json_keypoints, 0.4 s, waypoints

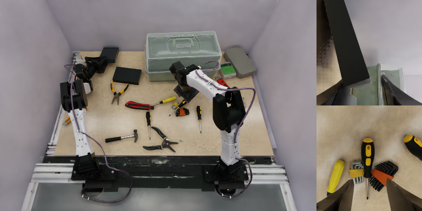R 374 -134 85, 26 -27 -93, -72 -69 0, 49. L 646 329 69, 91 -40 -2, 1 -2 100, 48. Camera -159 14 975, 48 -1 -88, 0 -100 1
{"right": {"points": [343.5, -101.4, 196.3, 399.2, -109.7, 84.8, 349.2, -157.6, 84.9]}, "left": {"points": [536.0, 377.3, 71.3, 646.1, 328.1, 102.7, 645.2, 329.3, 35.1]}}

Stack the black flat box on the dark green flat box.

{"right": {"points": [343.4, -101.2, 196.1, 399.3, -109.3, 84.6, 348.9, -157.6, 84.8]}, "left": {"points": [543.3, 371.1, 94.9, 660.4, 333.9, 115.2, 653.1, 334.4, 49.1]}}
